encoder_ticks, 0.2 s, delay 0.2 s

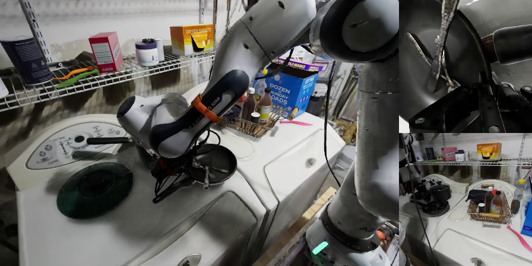R joints 15 21 25 -115 -28 109 68, 429 252 26, -11 -46 -88, 18 86 -48, 8. Camera 13 526 557, 64 -50 -58, -60 -80 3
2217,2288,2334,735,1731,3289,2826,8

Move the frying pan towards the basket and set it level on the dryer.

2215,2287,2328,734,1722,3296,2840,0
